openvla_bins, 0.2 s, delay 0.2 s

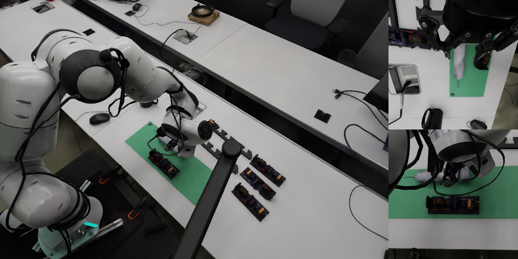R -111 58 1055, -44 16 88, -66 61 -44, 75. Camera 977, 0 -57 -82

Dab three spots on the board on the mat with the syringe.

128 131 132 128 128 128 220
